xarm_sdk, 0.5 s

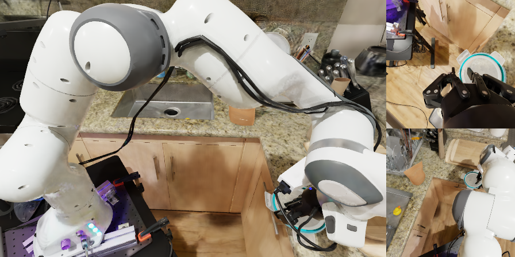R 469 -361 210, -1 44 -90, 100 -1 -2, 42. Camera 83 -461 764, 45 63 -64, 82 -58 0
arm.set_servo_cartesian([469.0, -360.9, 210.1, -179.0, -25.9, 88.8])
arm.set_gripper_position(406)

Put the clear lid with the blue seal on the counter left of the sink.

arm.set_servo_cartesian([473.6, -370.0, 178.8, -179.7, -25.1, 88.5])
arm.set_gripper_position(407)
